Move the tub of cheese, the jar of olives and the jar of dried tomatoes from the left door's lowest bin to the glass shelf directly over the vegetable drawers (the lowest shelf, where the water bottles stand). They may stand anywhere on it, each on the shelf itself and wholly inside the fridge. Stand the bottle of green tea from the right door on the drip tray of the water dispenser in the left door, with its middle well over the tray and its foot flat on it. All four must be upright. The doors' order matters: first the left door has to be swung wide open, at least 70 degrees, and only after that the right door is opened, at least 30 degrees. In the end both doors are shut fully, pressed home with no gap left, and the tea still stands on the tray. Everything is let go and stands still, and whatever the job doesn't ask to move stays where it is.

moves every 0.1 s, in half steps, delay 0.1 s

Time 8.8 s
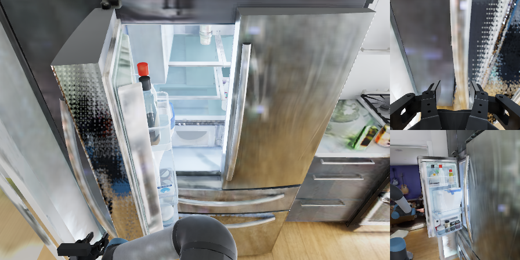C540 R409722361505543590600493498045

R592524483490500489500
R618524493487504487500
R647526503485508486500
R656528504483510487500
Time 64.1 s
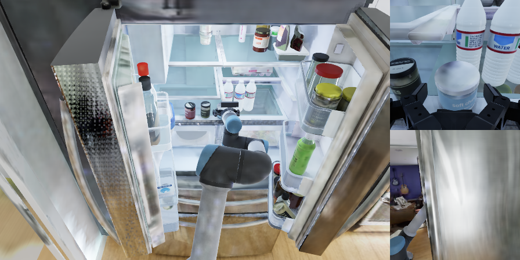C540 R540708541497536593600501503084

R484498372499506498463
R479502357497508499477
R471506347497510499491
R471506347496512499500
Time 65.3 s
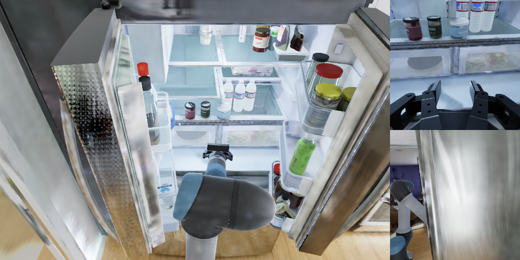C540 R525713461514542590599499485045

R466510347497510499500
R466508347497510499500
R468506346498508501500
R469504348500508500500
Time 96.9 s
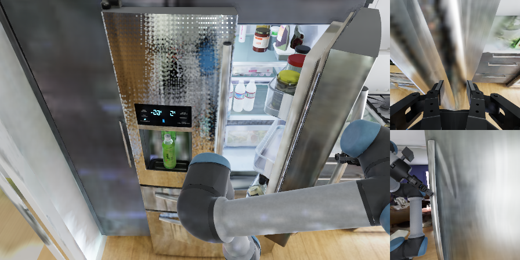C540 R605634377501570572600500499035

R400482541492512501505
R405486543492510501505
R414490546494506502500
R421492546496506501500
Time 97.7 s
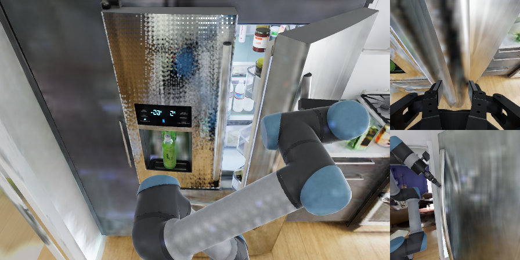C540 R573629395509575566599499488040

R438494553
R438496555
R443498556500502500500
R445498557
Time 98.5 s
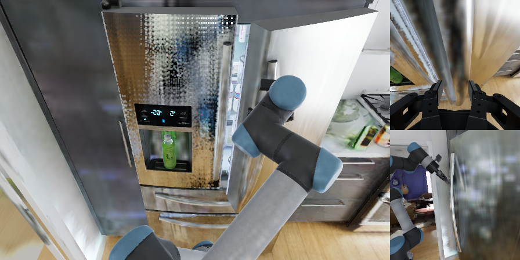C540 R554627414512575565598500482040

R469504545502506499500
R472504541500506500500
R477502538500506500500
R479502537500506500500
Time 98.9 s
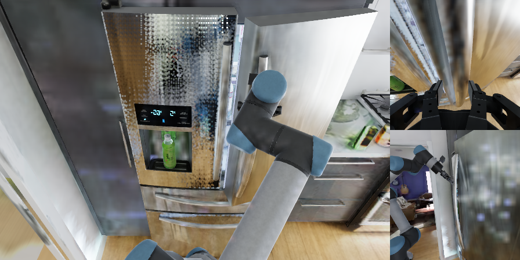C540 R549627421515574565598500478040

R480502534500506500500
R480500534501506502500
R481500532501506502500
R482500534
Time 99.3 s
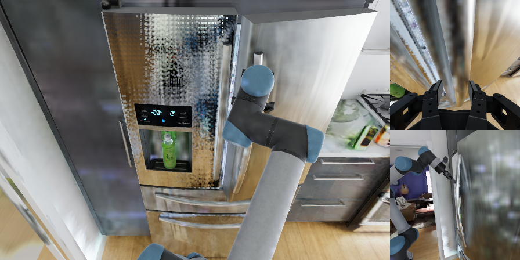C540 R546627427518574565597500474040

R483500531502504499500
R484500533502504499500
R485500530502506499500
R485498530
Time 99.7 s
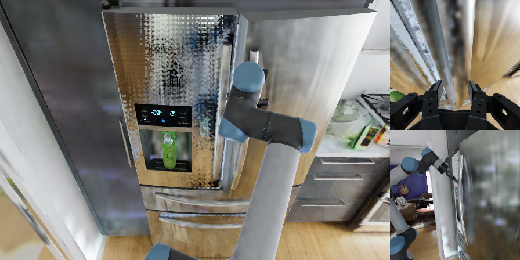C540 R543627433520574565596500471040

R486498528500504500500
R486498526500504500500
R490500520
R493500515502502499500
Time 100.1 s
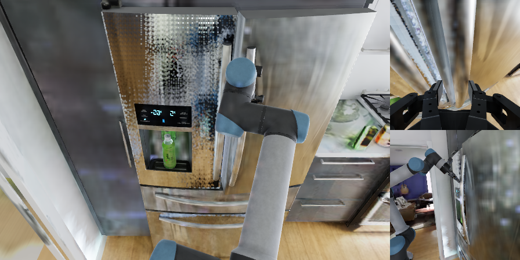C540 R540627438522573564595500468040

R496498508
R497498503
hold
hold
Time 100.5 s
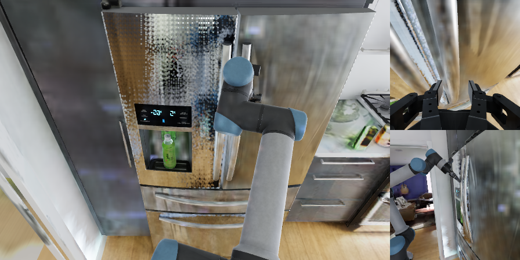C540 R540627439522573565595500468040

hold
hold
hold
R497504491500500500540
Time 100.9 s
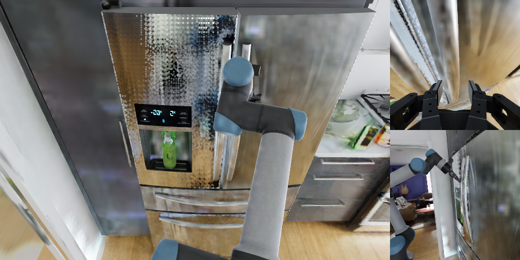C540 R540627439522573565595500468040

R494506481500500500540
R484514453500500500540
R477520432500500500531
R469524411500500500519
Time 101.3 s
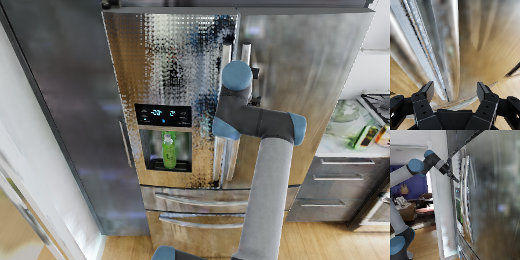C540 R538629434522573565595500468071

R468526405500500500508
R471522415
R476520430
R484512455
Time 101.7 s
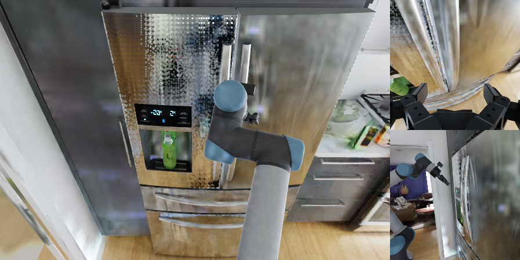C540 R533633419522573565595500468085

R489510468
R495504485
R497504492
hold
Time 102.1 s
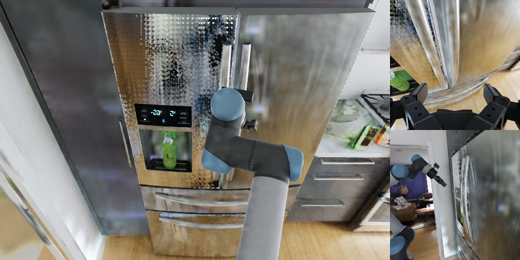C540 R531634414522573565595500468085

hold
hold
hold
hold
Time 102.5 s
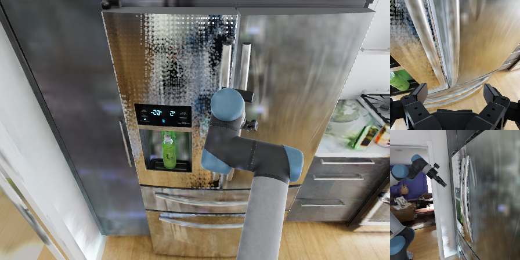C540 R531635414522573565595500468085

hold
hold
hold
hold
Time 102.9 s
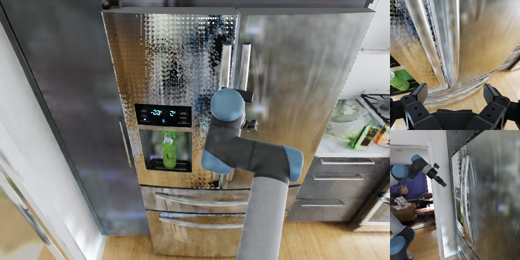C540 R531635414522573565595500468085

hold
hold
hold
hold
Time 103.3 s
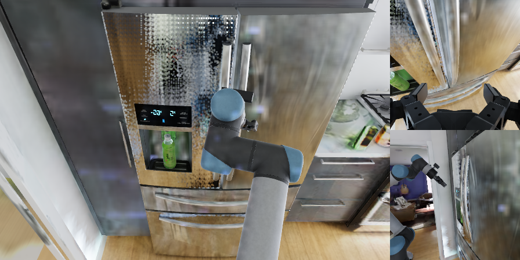C540 R531635413522573565595500468085

done
